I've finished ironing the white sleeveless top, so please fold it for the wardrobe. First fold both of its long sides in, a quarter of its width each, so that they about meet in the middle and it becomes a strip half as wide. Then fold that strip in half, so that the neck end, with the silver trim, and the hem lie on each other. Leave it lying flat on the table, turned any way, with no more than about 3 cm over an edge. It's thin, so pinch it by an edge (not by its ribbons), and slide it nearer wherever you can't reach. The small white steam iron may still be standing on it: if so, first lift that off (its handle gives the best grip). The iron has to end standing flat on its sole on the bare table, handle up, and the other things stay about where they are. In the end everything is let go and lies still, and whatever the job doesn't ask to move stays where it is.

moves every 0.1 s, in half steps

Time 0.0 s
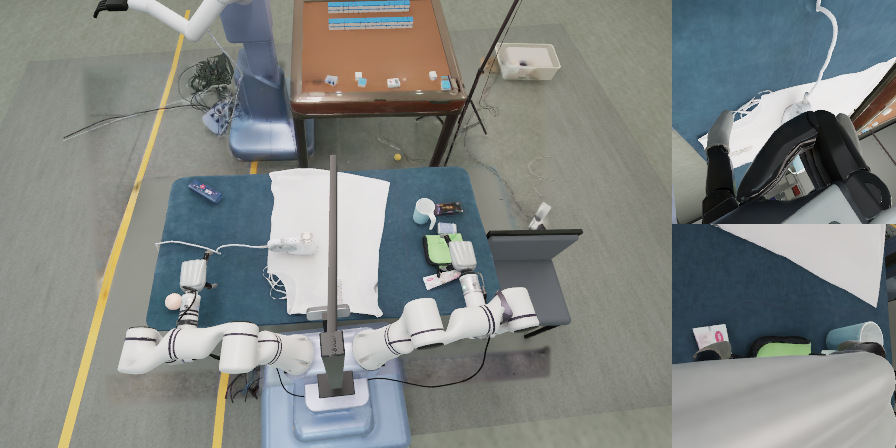C562 R595803378449577538498455589104e614728304 L387801362549575545484457589100e377727286

L527500516496500506475
L551498531490498514475
L566494539491500510493
L563496538491500510500
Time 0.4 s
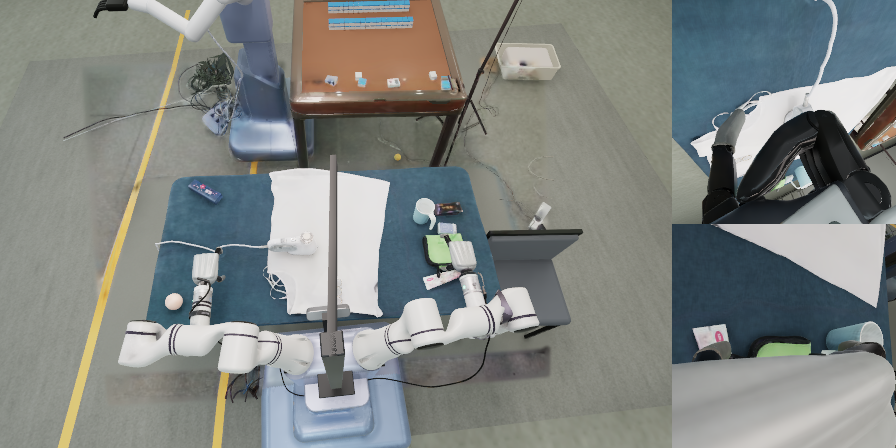C562 R595803378449577538498455589104e614728304 L395801367540582540488461591077e377727291

L563496538491498511500
L568496538492498507500
L570498538490500508500
L570496538491500510500
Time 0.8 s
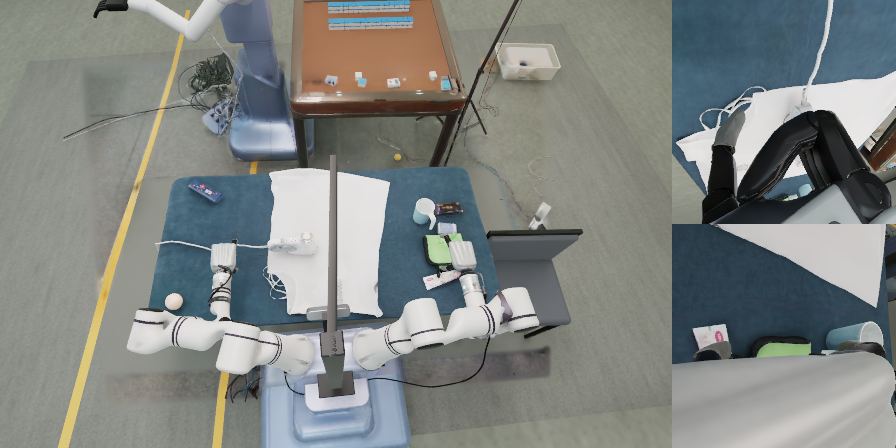C562 R595803378449577538498455589104e614728304 L405801374532588535490466594077e378729298

L568494538492500507500
L568498538492498507500
L570500540491498510500
L572500537490500508500
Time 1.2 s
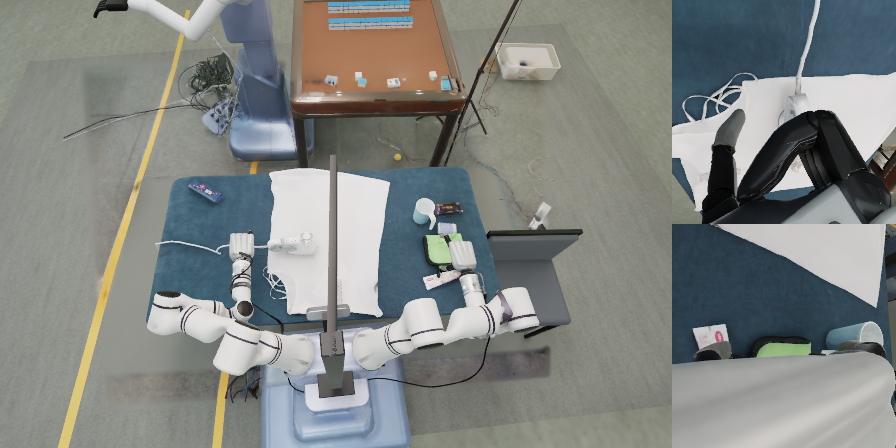C562 R595803378449577538498455589104e614728304 L419801383521594528492473596077e385737313

L570500538491500510500
L570502538489500512500
L570504538489500512500
L565508537490498514500
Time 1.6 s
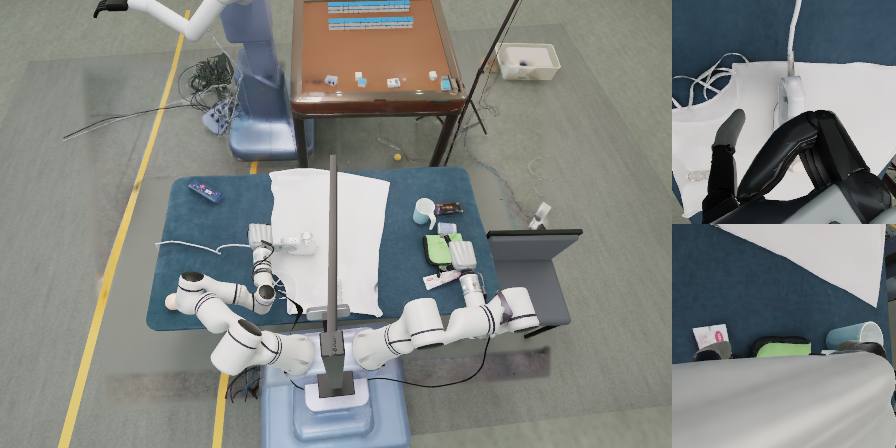C562 R595803378449577538498455589104e614728304 L431801390511597520493480598077e398742328

L565512537489498516500
L565512535488498515500
L562520534487498517500
L552526529487498517500
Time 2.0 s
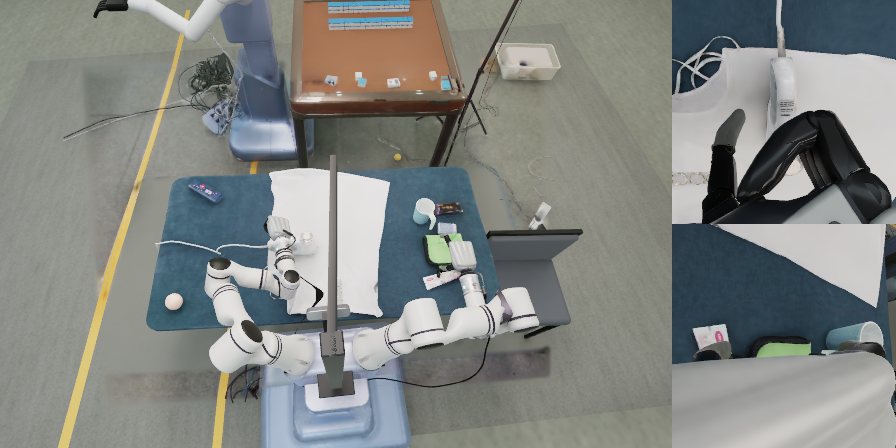C562 R595803378449577538498455589104e614728304 L443805397497599511494489599077e414745339

L548524524488500515500
L528514514494500508500
L517518507497500505500
L510524505496498506500
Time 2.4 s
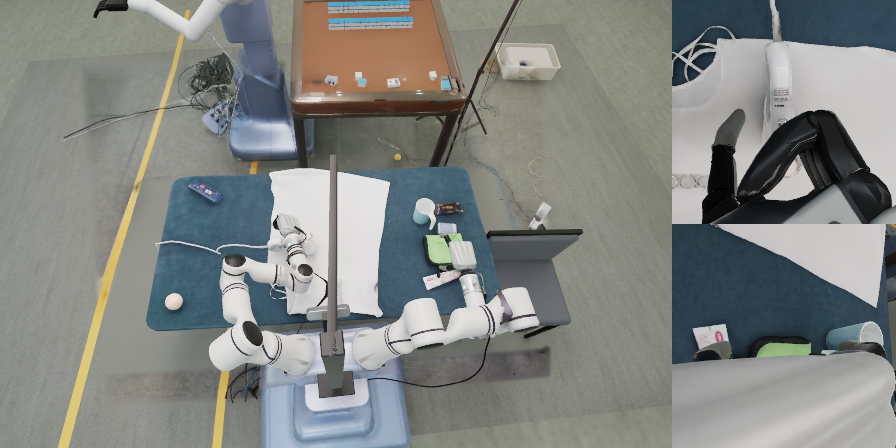C562 R595803378449577538498455589104e614728304 L448809400491599507494493600077e423747342

L512526504495500504500
L510520505497500503500
L507516502497500505500
L507514502
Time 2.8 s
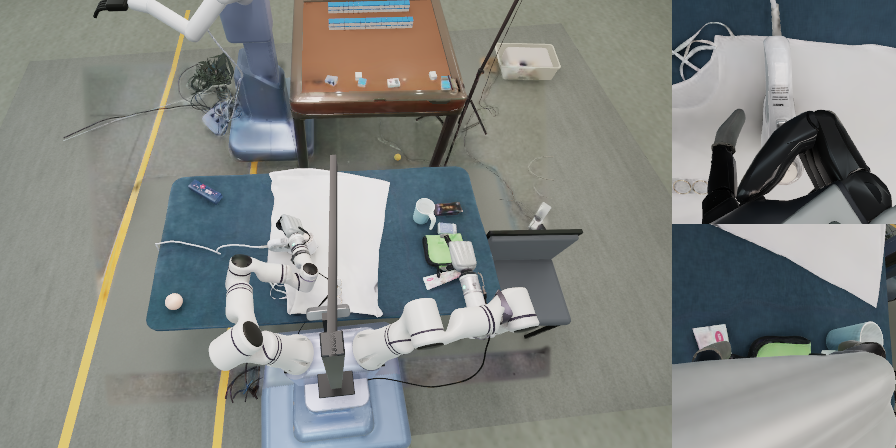C562 R595803378449577538498455589104e614728304 L449812401488599505494495600077e427748342

L507514502497500503500
L505514503
L507514502497500503500
L504510501
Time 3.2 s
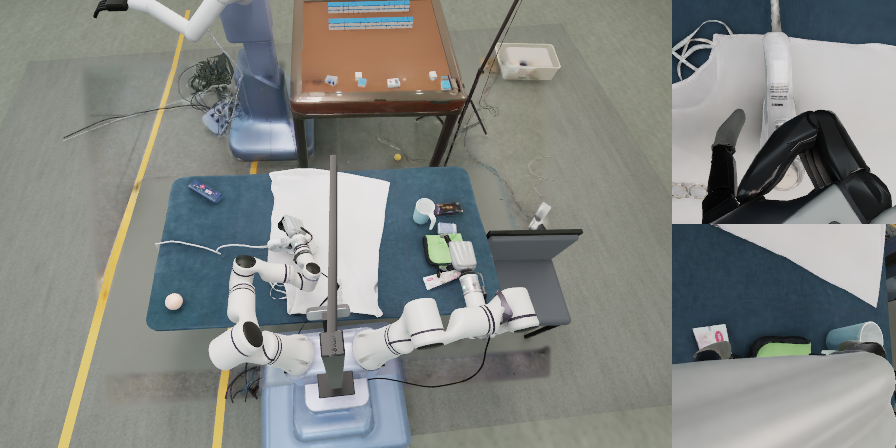C562 R595803378449577538498455589104e614728304 L450815401486599503493496600077e429749342

L504504501
hold
hold
hold
L500506500
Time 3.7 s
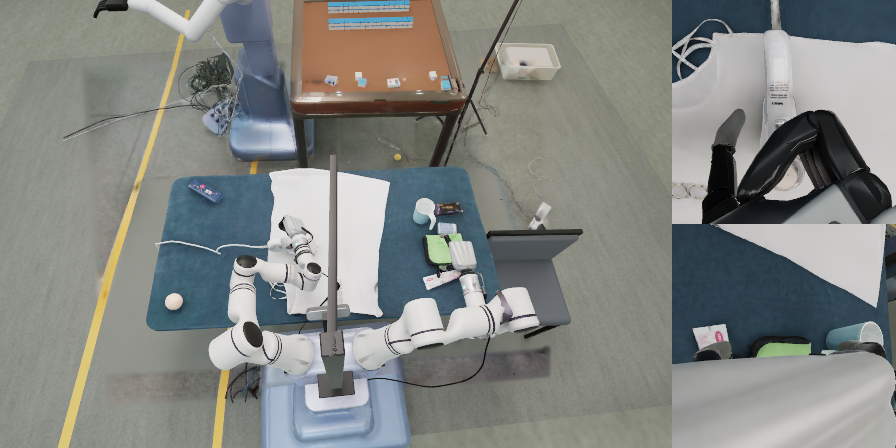C562 R595803378449577538498455589104e614728304 L450815401486599503493496600077e430750342

L498512501
L498514501
L497514499
L497510499
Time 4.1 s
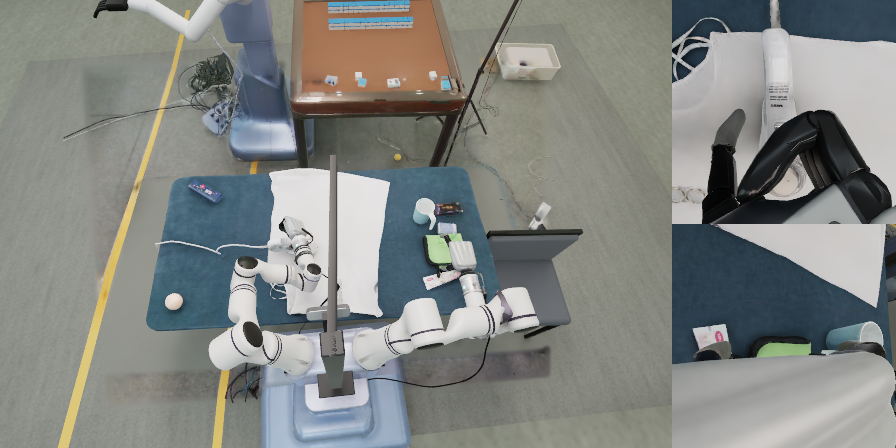C562 R595803378449577538498455589104e614728304 L450818401486599503494497600077e430751342

L497510499
L496512501
L498514501
L497514499
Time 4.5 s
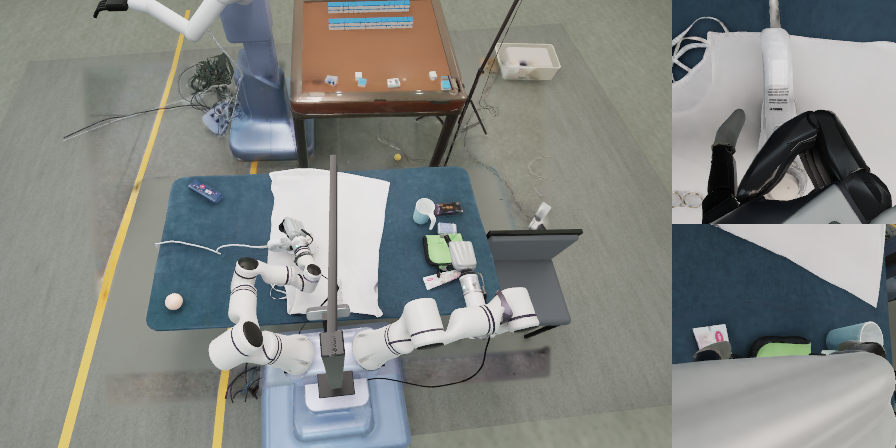C562 R595803378449577538498455589104e614728304 L450820401486599503494496600077e430752341

L497510499
L496510499
L496512501e503494503
L498516501e506494504
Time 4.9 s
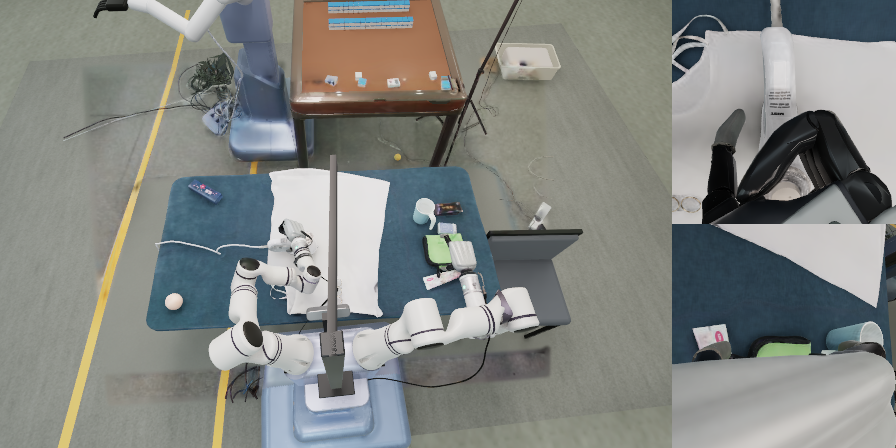C562 R595803378449577538498455589104e614728304 L449822401486599502493497600077e431752341

L499512503
L498508501
L500508500
L498512501
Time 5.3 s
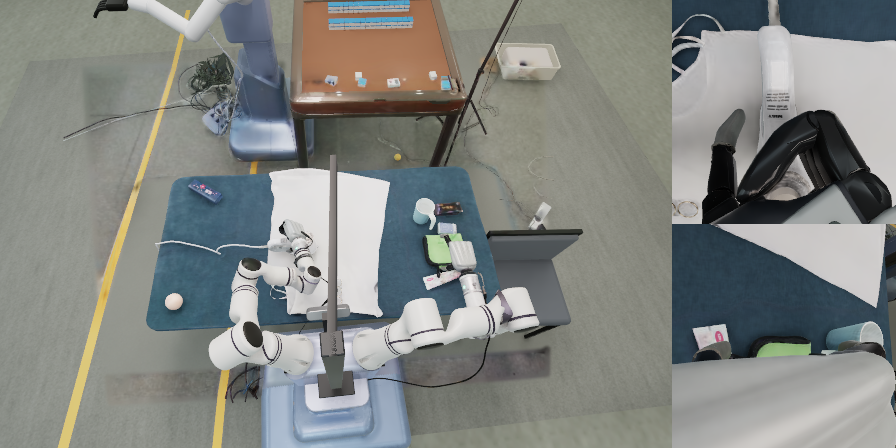C562 R595803378449577538498455589104e614728304 L449824402486599503494496600077e432753341

L496514499
L496514499
L497510499
L499506498
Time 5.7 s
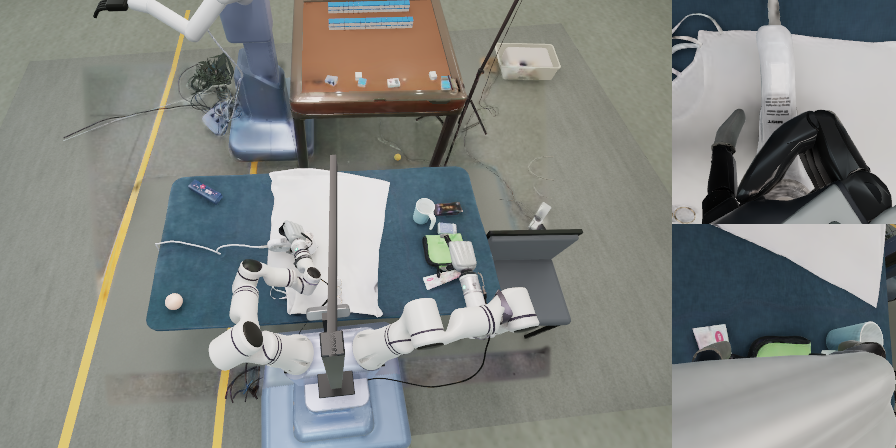C562 R595803378449577538498455589104e614728304 L449826401486599502494497600077e432754340

Le502492506
Le500490506
L499496503
L499498503
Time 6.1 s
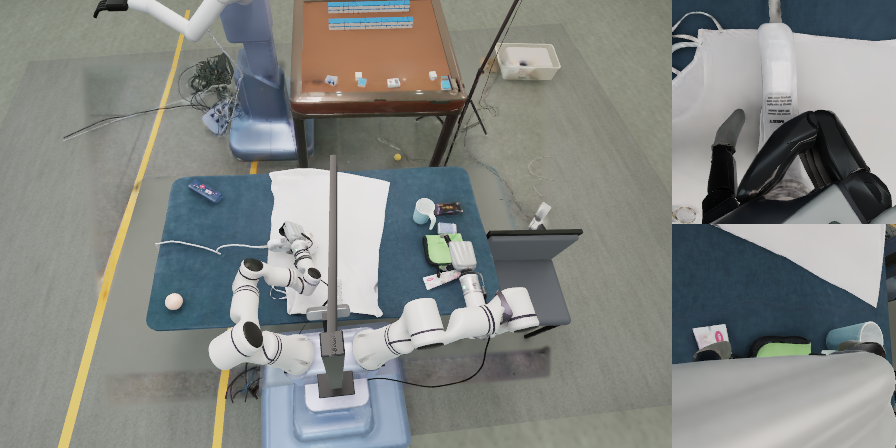C562 R595803378449577538498455589104e614728304 L449827401486599502494497600077e432753341

hold
hold
L498500501499500498460
L500500500499500498460
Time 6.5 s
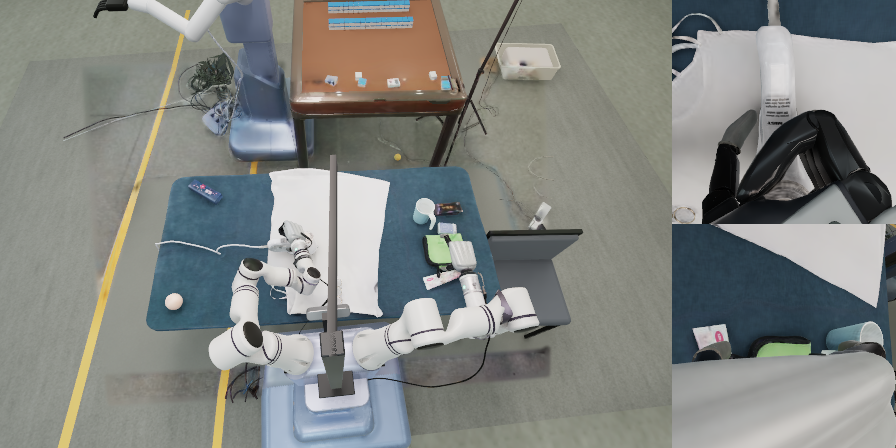C562 R595803378449577538498455589104e614728304 L449827402486599503493497600051e432753341

L502500499500500500460
L502500499500500500468
L502500499500502500471
L502500499499502498471
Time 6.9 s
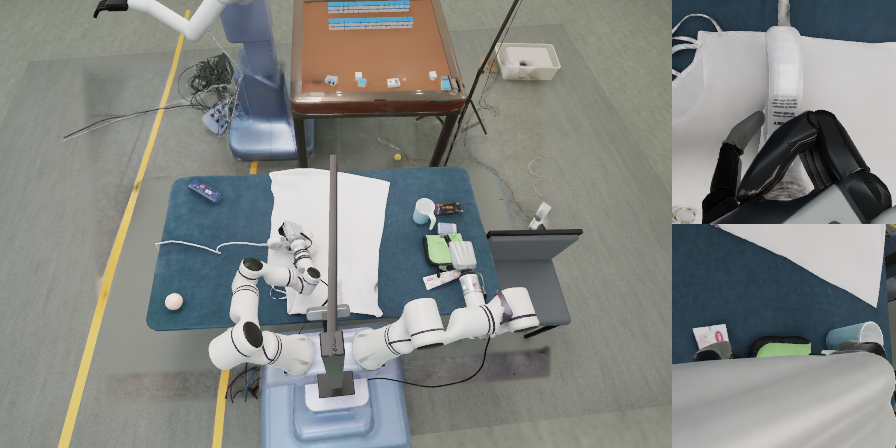C562 R595803378449577538498455589104e614728304 L449827401486599502494497600036e432753341

L502500499499500498471
hold
hold
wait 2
L489480499
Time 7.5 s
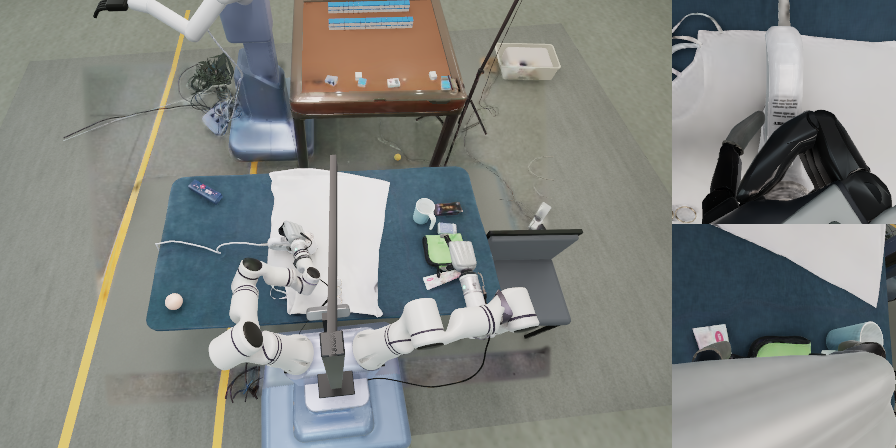C562 R595803378449577538498455589104e614728304 L449826401487599502494498600036e431752341

L478462497
L451454498
L433458495503500503490
L442468496
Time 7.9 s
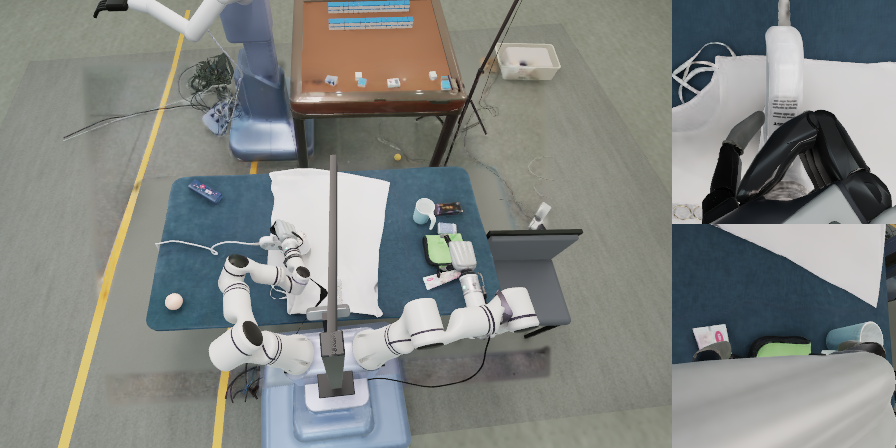C562 R595803378449577538498455589104e614728304 L441820399487599501494498600036e422747341

L442474496
L434478493
L425478491503500501490
L426480493
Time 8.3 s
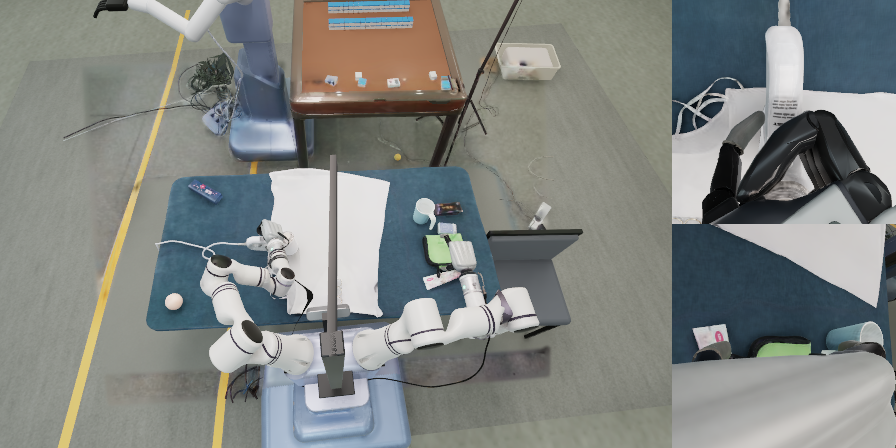C562 R595803378449577538498455589104e614728304 L429816397487599502495497600036e411742338

L423482492503502501490
L425484491
L423486492
L423488492
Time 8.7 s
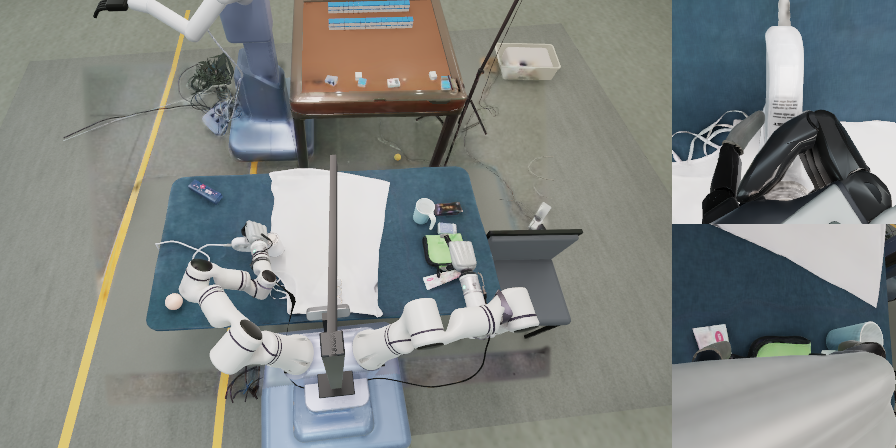C562 R595803378449577538498455589104e614728304 L415815395488599502496497600036e400736333

L425488490
L425490490501502504490
L423492490
L423492490
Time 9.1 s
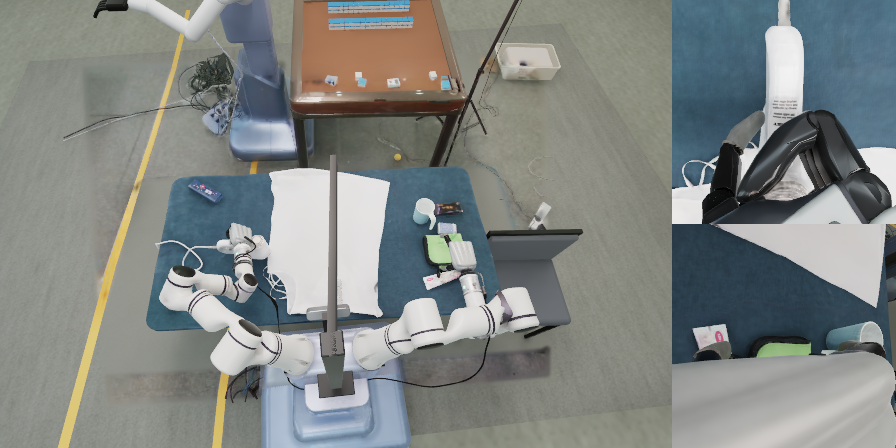C562 R595803378449577538498455589104e614728304 L403814392487599502497497600036e392731326

L423492490
L420492489
L420494489
L420494489501500504490
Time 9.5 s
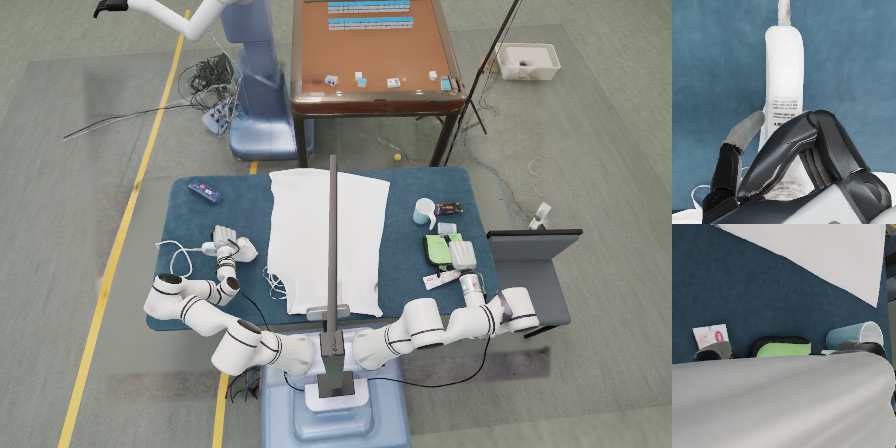C562 R595803378449577538498455589104e614728304 L387814389488599503497497600036e386725318

L420496489
L420498489
L420498489501502504490
L420500489
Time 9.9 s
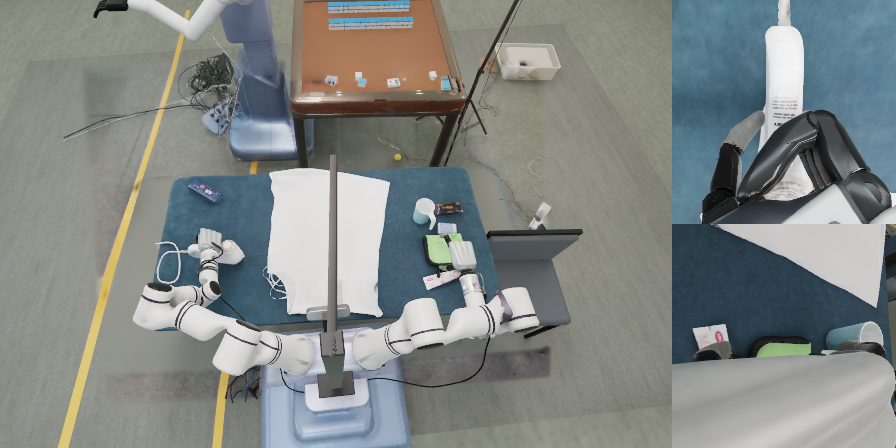C562 R595803378449577538498455589104e614728304 L376815388489599503499497600036e382723312

L420502487
L422504486
L422506486
L422506486500502506490
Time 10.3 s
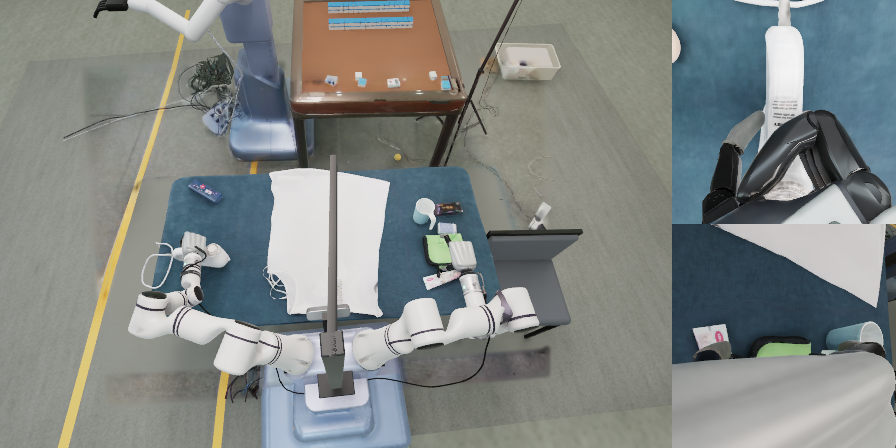C562 R595803378449577538498455589104e614728304 L361817385488599503499497600036e380724306

L430510488
L440512491
L451512493
L460508494
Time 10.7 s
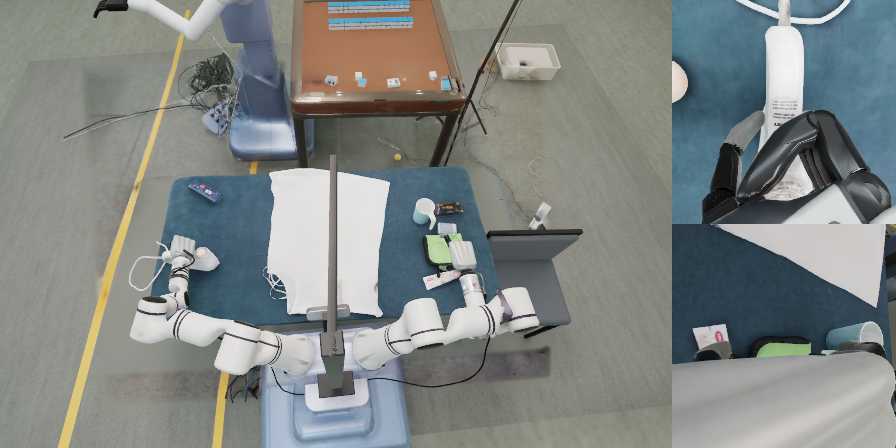C562 R595803378449577538498455589104e614728304 L350820383487599503500497600036e380727304

L472504497
L478506497
L483508499
L485508499
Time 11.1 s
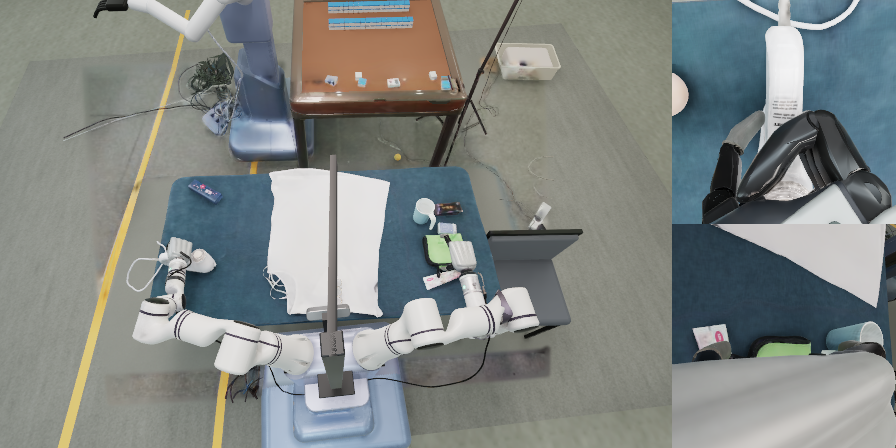C562 R595803378449577538498455589104e614728304 L346823382487599503500497600036e380730304

L485504501
L485504501
L485504499
L485506501
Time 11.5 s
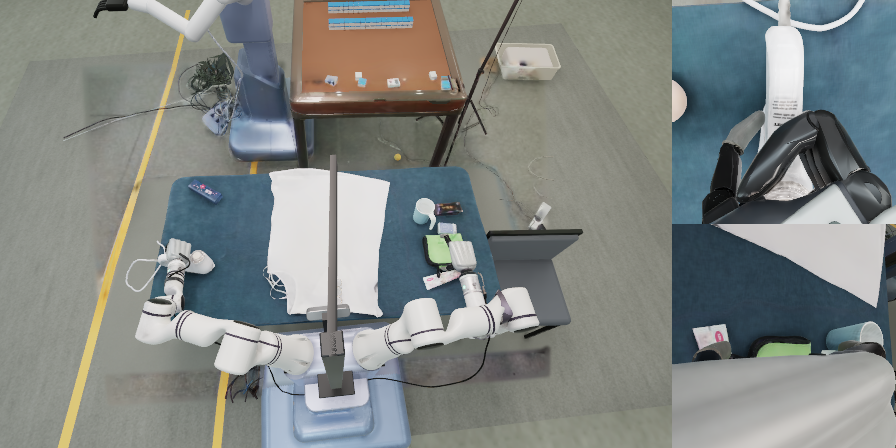C562 R595803378449577538498455589104e614728304 L344825382487599502500498600036e380733304

L488502502
L492496503
L495492504
L495492504
L495492504
L495492504
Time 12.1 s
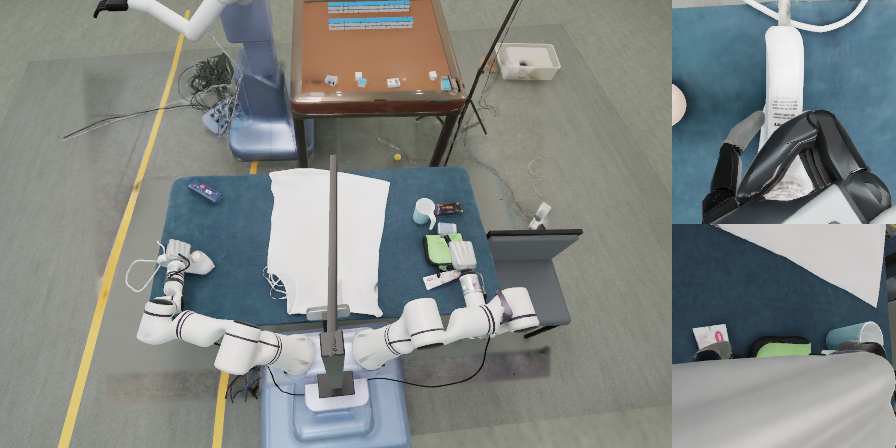C562 R595803378449577538498455589104e614728304 L343826381486599503500497600036e381734304

L496494501
L496494501
L498496501
hold
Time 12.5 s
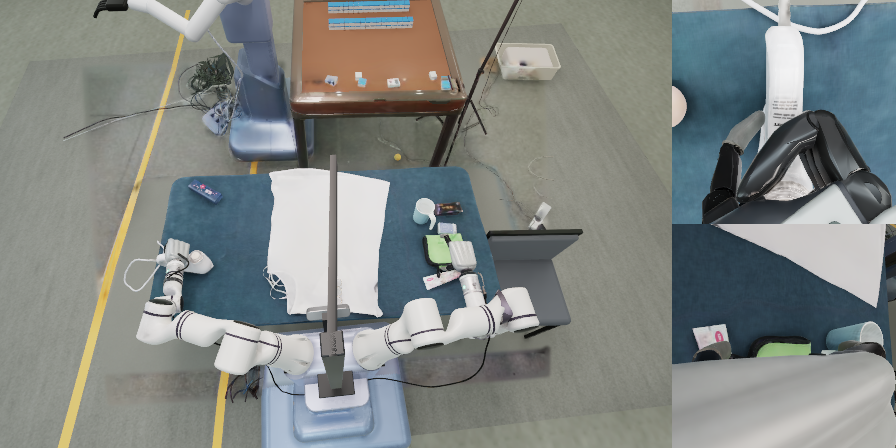C562 R595803378449577538498455589104e614728304 L343825382486599503500497600036e381734304

hold
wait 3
L500506500
L500512500500502500490
L500512500
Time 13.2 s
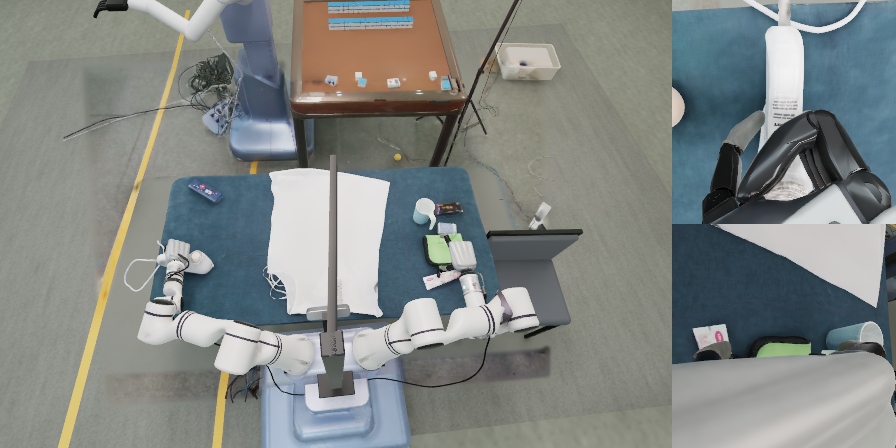C562 R595803378449577538498455589104e614728304 L343826382486599504500496600036e381735304

L500512500
L502514499
L500500500
L500500500
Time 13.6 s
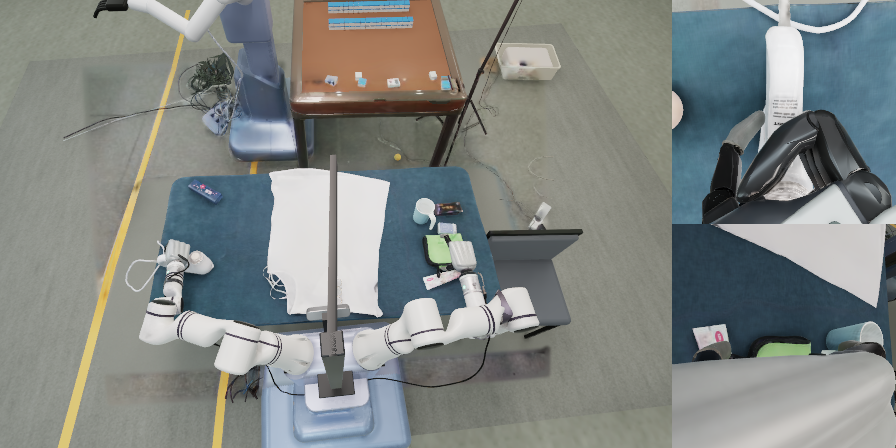C562 R595803378449577538498455589104e614728304 L342827382486599504501496600036e381736305

hold
hold
hold
L502504499500500500536
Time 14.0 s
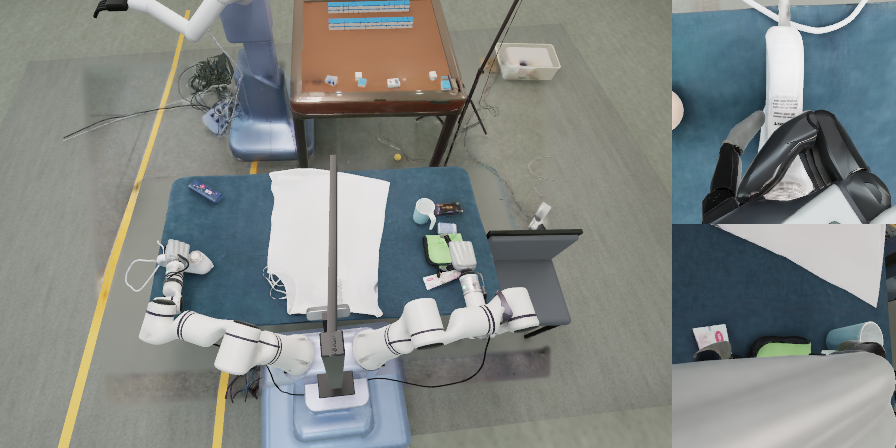C562 R595803378449577538498455589104e614728304 L342827382486599504501496600037e381735305

L500502500500500500536
L500500500500500500522
L503504497500500500506
L503504497
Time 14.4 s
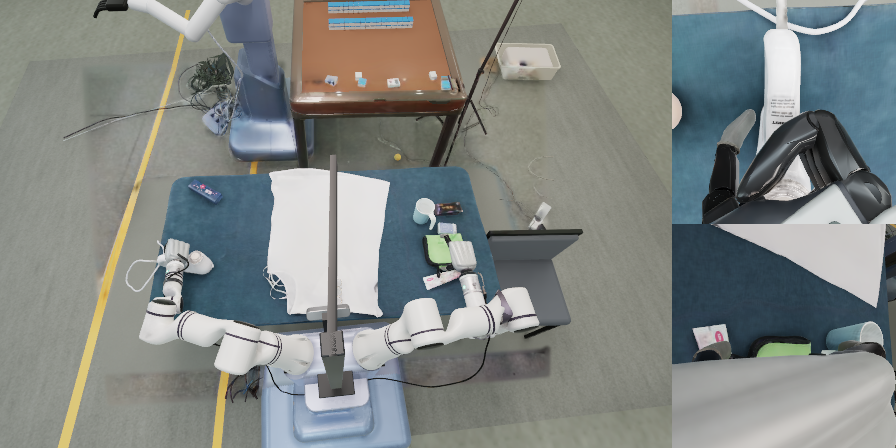C562 R595803378449577538498455589104e614728304 L342826382485599505501496600058e381736305

L501504497
L501504497
L501500497
L499496498
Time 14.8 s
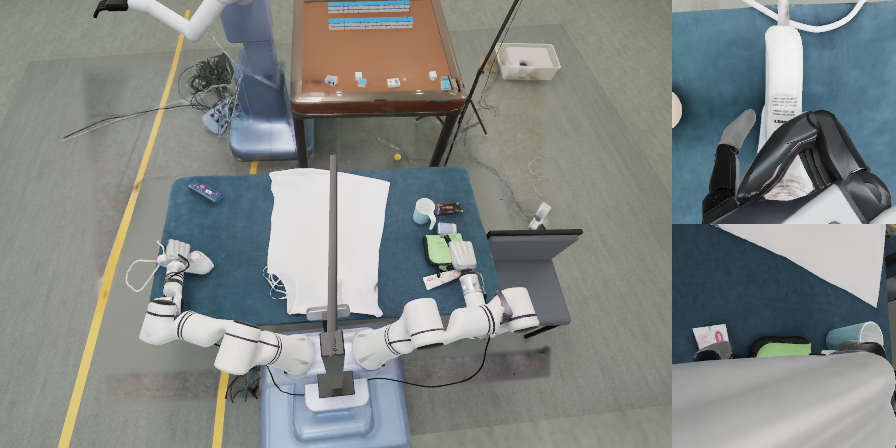C562 R595803378449577538498455589104e614728304 L343827382486599504501496600058e381735305

L502476499
L504458499
L506442498
L506434498
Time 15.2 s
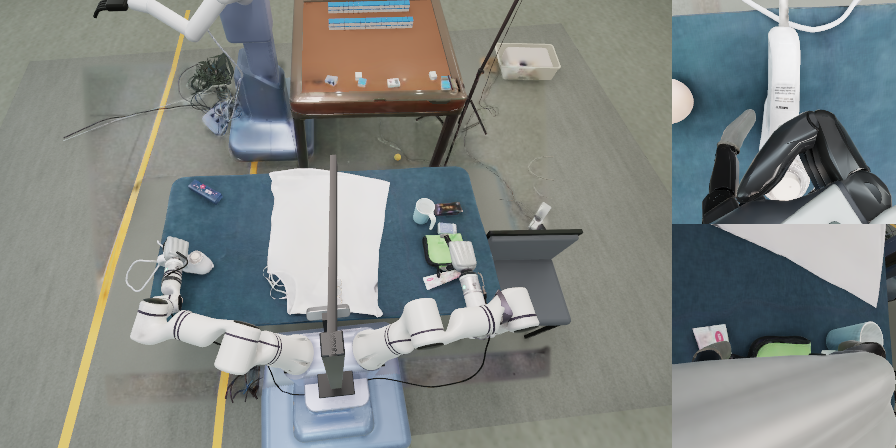C562 R595803378449577538498455589104e614728304 L344820382486599504501496600058e380728304

L502410499
L498392501
L494426502
L497474503
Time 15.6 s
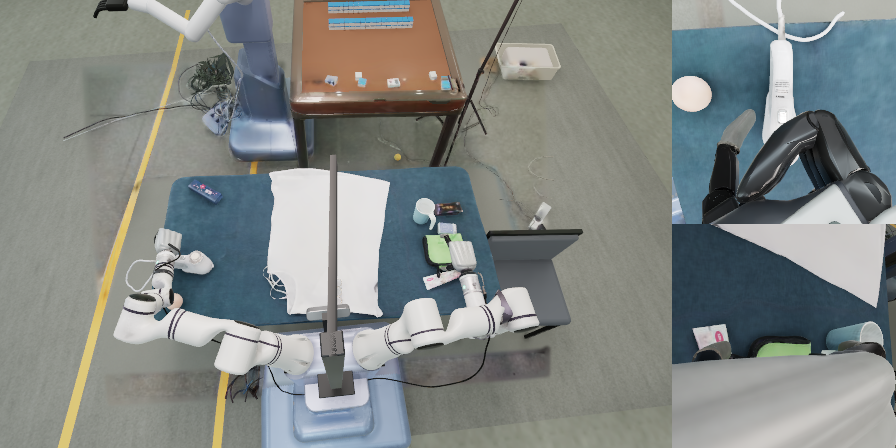C562 R595803378449577538498455589104e614728304 L344803382485599505501495600058e379713301

hold
hold
hold
R486500509497498499460 L532500494497506497460
R474500517495496497460 L562500490494514496460
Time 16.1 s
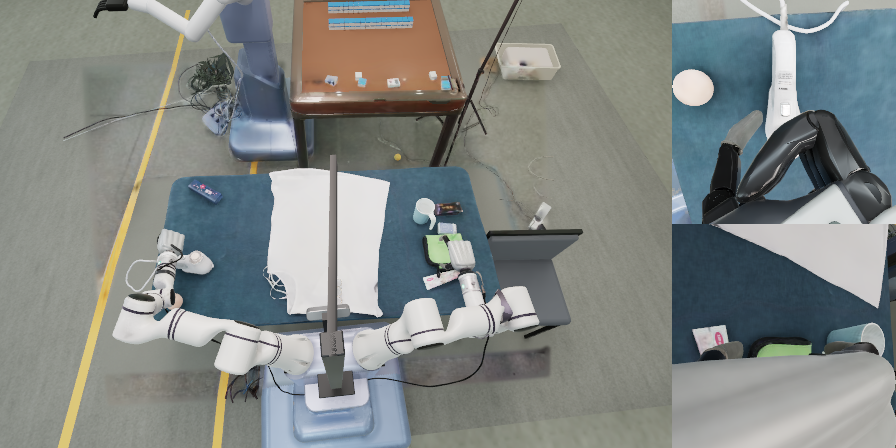C562 R593803379450578537497456590072e614727305 L348804380487599503504497600031e379711301

R467500522495496497460 L570498489492518496464
R469502521494496496460 L566498488492518496482
R467502522495496497460 L568498488494518496500
R469500521495496497480 L568500488494518496500
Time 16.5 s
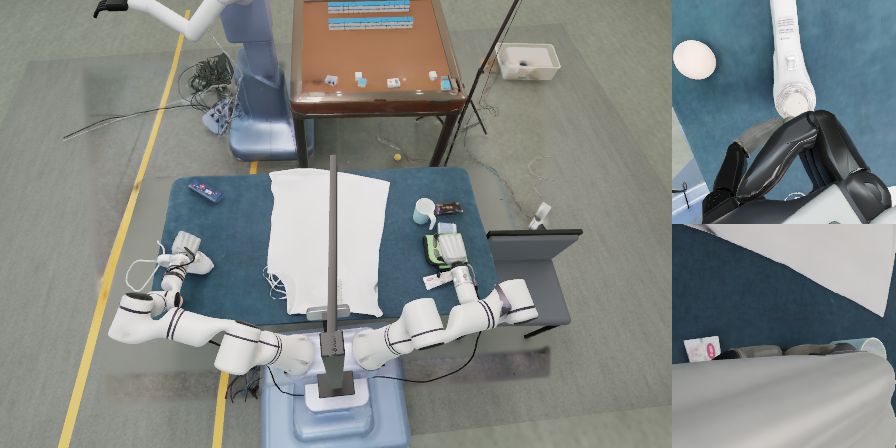C562 R588803383451581533494459591003e613726309 L361804378490600500515502599000e380707301

R469502521495496497500 L568500490494518496500
R467502522495496497500 L568500490495518497500
R467502522495496497500 L568500488495518497500
R469502521495494497500 L570500487494516496500
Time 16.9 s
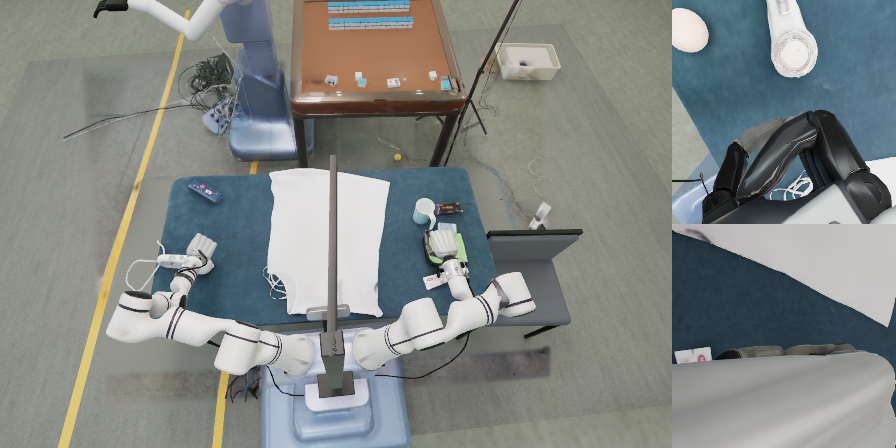C562 R580804388452583528490463592000e612724314 L377805375493600496529505596000e381703301

R469504521494494496500 L570502489494516496500
R469504521494496496500 L570504489492516496500
R467504522495496497500 L568504488492518496500
R467506522495496497500 L570504489494518496500
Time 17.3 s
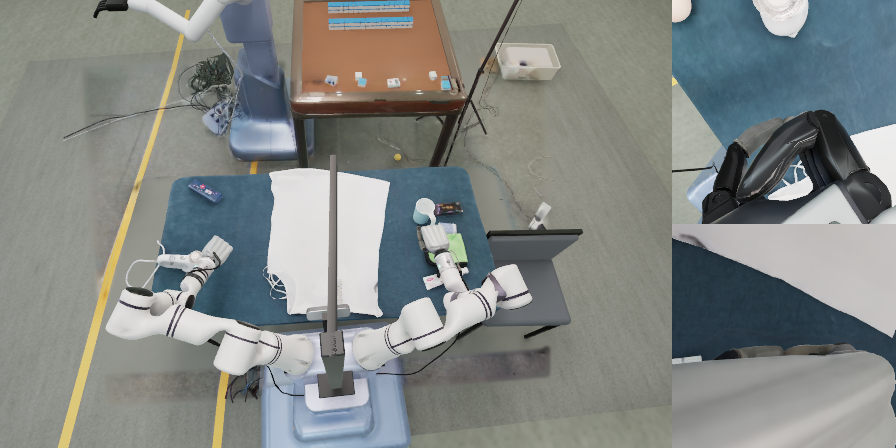C562 R574805392454586523486467593000e610723318 L392806372496600492540509591000e382701302

R467506520495496497500 L568504488494516496500
R465508520493496498500 L570506489494516496500
R465508520493496498500 L570506489495518497500
R465508520496496499500 L571506486494516496500
